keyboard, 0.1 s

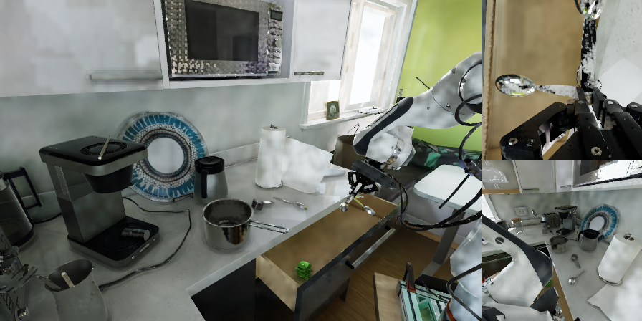R 492 496 892, -22 94 25, -71 -33 62, 14. Camera 547, 0 36 93, 100 0 0

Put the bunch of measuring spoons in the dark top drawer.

> f15 x14
